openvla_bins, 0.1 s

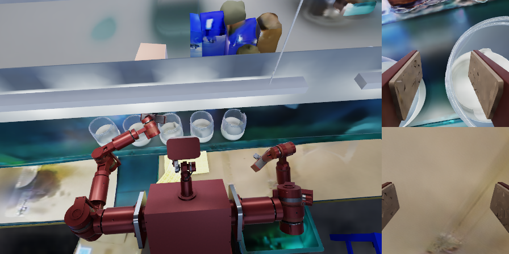R 405 220 1268, 1 34 94, 75 -63 22, 74. L -213 -60 1342, 3 -9 100, 99 12 -2, 37. Camera 1280, -2 -57 -82

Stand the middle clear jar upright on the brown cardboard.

128 128 128 128 128 128 255 128 129 133 128 128 128 125
